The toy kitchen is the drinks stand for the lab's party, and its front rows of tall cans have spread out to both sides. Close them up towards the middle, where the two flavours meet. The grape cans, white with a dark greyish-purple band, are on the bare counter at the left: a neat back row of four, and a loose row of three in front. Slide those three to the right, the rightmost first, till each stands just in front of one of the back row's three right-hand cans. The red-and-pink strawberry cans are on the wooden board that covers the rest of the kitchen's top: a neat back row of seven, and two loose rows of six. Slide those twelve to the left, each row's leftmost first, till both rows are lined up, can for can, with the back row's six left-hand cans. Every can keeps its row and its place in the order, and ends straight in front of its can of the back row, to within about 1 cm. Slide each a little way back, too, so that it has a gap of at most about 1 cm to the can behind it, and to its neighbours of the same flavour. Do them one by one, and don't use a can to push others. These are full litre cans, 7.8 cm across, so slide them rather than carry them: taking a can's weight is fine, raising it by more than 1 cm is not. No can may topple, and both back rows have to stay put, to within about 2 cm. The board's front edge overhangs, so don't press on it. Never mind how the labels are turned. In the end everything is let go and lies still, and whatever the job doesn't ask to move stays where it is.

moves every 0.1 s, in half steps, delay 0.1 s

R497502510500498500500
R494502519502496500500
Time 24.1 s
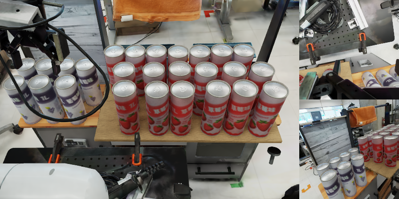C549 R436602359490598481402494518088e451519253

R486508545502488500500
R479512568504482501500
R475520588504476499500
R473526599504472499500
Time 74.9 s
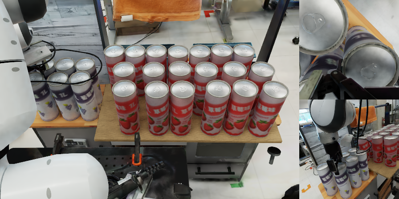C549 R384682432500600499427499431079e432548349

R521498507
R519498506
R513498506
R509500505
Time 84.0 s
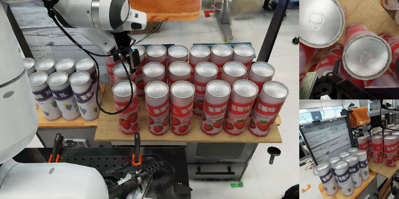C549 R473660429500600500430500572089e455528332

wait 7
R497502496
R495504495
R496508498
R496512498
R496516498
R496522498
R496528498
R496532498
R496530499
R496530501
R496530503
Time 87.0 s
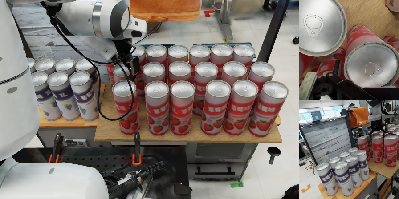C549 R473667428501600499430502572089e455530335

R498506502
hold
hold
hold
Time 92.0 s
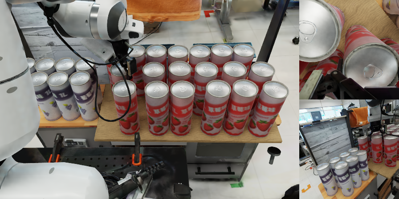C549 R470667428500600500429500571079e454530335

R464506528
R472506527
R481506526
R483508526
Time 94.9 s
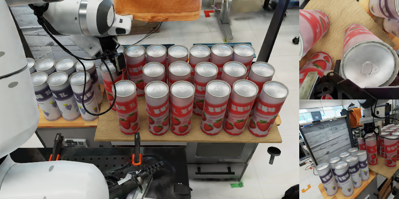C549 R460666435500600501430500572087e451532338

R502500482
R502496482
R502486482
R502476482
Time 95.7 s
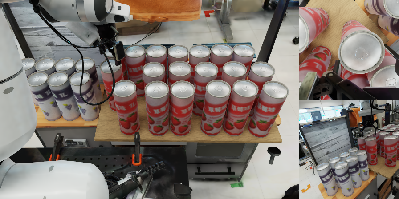C549 R460656436500600502430499572088e452529333

R567508466
R585522462
R579530464494496501500
R581536462494496503500
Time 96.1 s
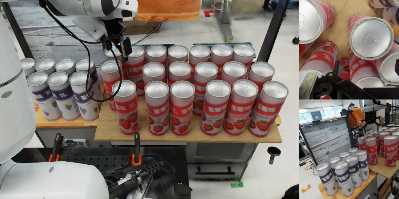C549 R469652435501600502432499573088e454527331

R581538462494496503500
R573540463496494503500
R575544463496494503500
R569548466496494503500
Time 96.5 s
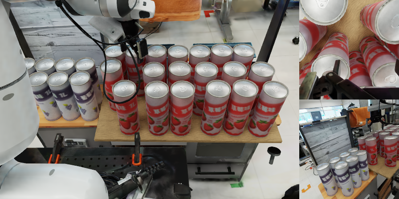C549 R480652433502600502432500574088e457527331

R562548470495496505500
R539546475497496506500
R533544480497496506500
R526542483499496506500
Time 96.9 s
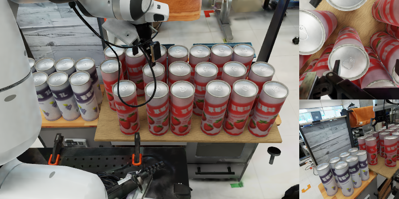C549 R491654430502600500432501573088e460528331

R526542487499496504500
R526542487499496504500
R521540491
R519540492
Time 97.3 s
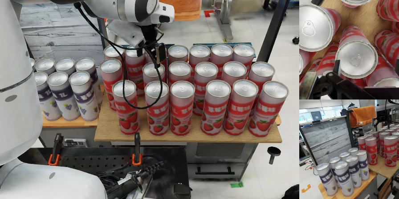C549 R495655429502600500432501573088e461528332

R519540492
R519540492
R517540494
R513540496
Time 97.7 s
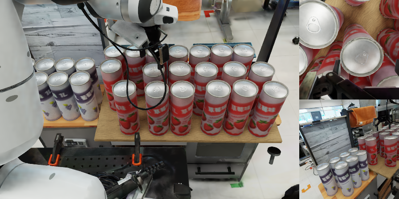C549 R498655428502600500432502573088e462528332

R509540495
R506538497
R504538497
R504538497
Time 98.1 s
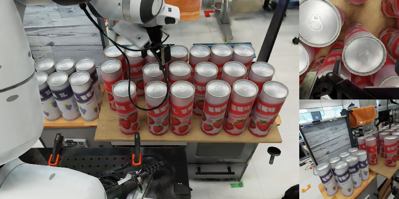C549 R499655428502600500432502573088e463529332

R502538496
R502538496
R503534494
R503524494
R501510496
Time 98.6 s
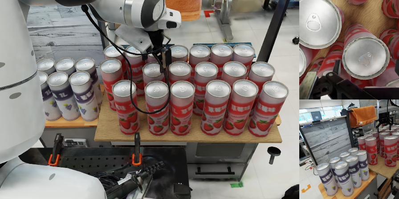C549 R499659428500600500431500572088e463530334

hold
R496494498
R496492498
R496492498
R496492498
R496494498
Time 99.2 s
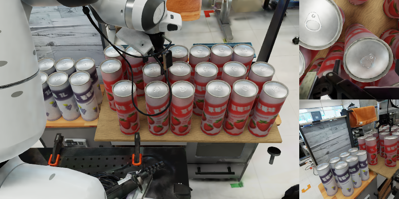C549 R500661428500600500431500572088e463531335

R496496498
R497498496
R497500496
R497500494
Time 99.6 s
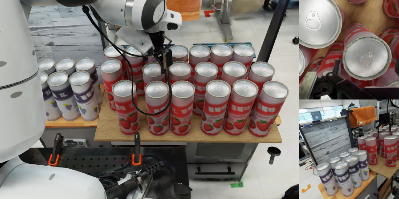C549 R500660428500600500431500572088e463530334

R497500496
R497500496
hold
hold
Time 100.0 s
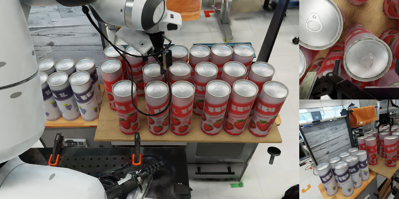C549 R499660427500600500431500572088e463530334

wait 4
R502504500
R502506500
R504510501
R504514502
R503518504
R503522504
R505526507
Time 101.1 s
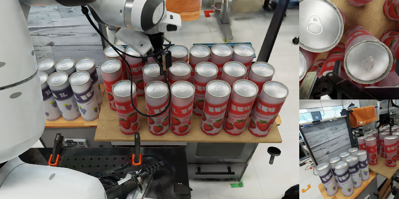C549 R499661427500600499431500572088e463530334

R505530509
R505528511
R505530511
R505532511
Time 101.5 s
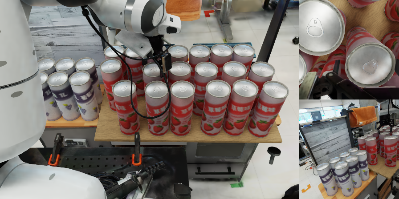C549 R499663426500600499431501572088e463531335

R505528511
R505528511
R505528511
R504526513
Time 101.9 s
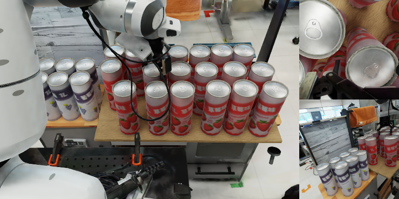C549 R499665425500600498431501572088e463531336

R504524513
R504520513
R504518513
R504516513
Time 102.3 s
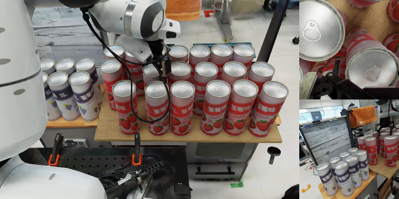C549 R499666425500600498431501572088e463532337

R504514513
R505514511
R505510507
R505504507
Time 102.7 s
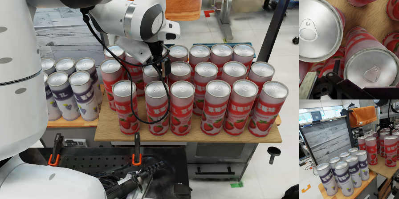C549 R499668426500600499431501572088e463533337

R505500505
R503496506
R501496504
hold
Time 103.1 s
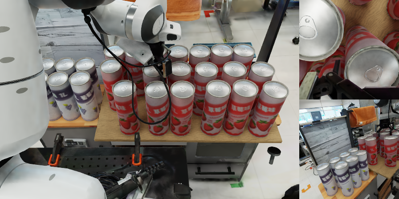C549 R499668427500600500431500572088e464533338

hold
hold
R498500498498500502483
R498498498498500502483
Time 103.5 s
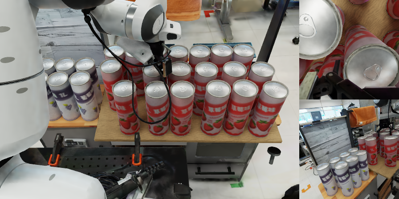C549 R499668427500600500431500572087e464533338

R498494498498500502485
R500490498498500500492
R500488498498500500492
R500486498498500500492
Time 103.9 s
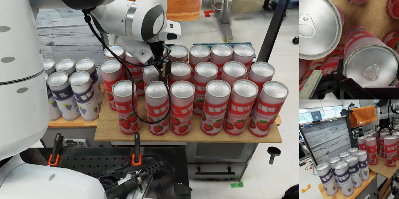C549 R499668427500600500431500572079e464533338

R500486498
R500484498
R501484496
R501484496
R501484496
R501486496
R501486496
R500486498
R502488498
R502490500
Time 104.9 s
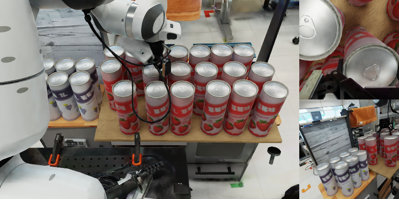C549 R499668427499600499431500572079e464533338

R502490500
R504492502
R504492501
R504492501
R504492501
R504492501
R504492501
R504492502
R502492502
R500492502
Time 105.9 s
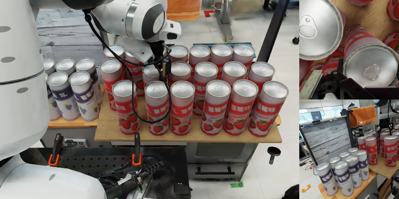C549 R499668427500600499431501572079e464533338

R500494502
R498496502
hold
hold
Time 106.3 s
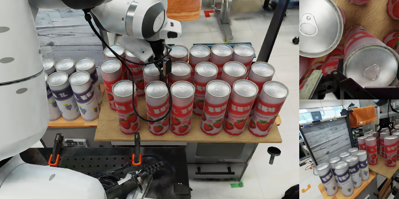C549 R500667427500600499430500572079e464533338

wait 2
R492502499
R488502500
R475502505
R465502510
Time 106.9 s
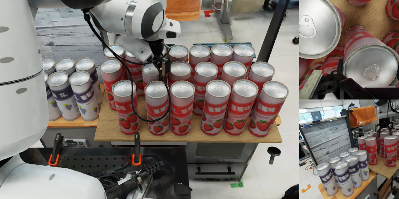C549 R498667427500600499431501572079e463533338

R454500512
R448500516
R446502515502500502490
R450502514
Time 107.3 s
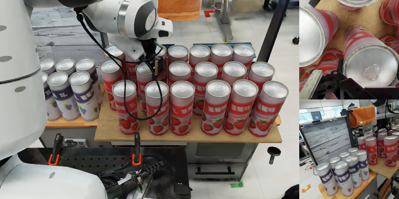C549 R492667429500600499431501572079e461533338

R464502512
R468502510
R472502511
R475502509
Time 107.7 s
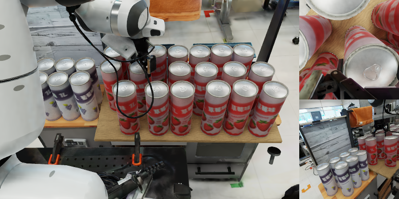C549 R487667430500600499430501572079e459533338

R474502511
R474502511
R479502509
R481502510
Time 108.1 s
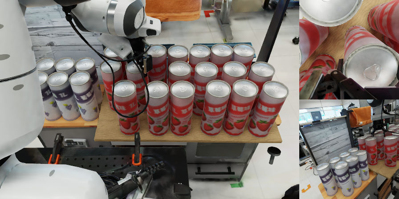C549 R483667431500600499431501572079e458533338

R483502510
R487502508
R491502509
R493502507
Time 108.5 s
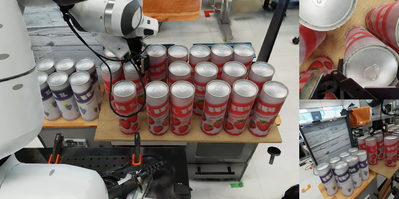C549 R482667431500600499431500572079e458533338

R495504507
R495506507
R495506507
R497506508
R497506506
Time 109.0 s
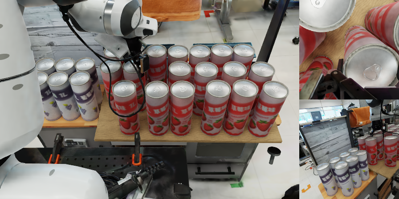C549 R481667432500600499431500572079e458533338

R499506506
R499506506
R501506506
R503506506
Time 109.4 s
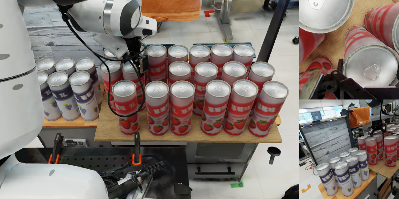C549 R480667432499600499431500572079e458533338

R503506504
R503504504
R501504504
hold
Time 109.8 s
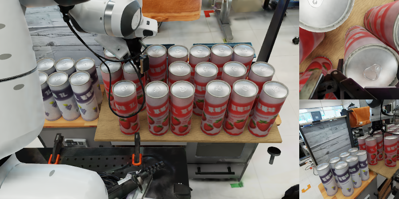C549 R481668432499600500431500572079e458533339

hold
hold
hold
hold
R500498500498500502514
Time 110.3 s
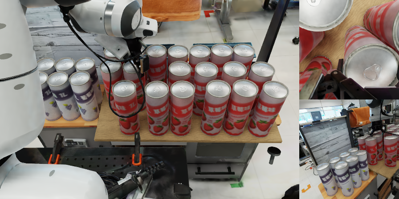C549 R481668432499600500431500572079e458534339

R498496498498500502510
R498494498498500502510
R498498488
R495502475494500501500
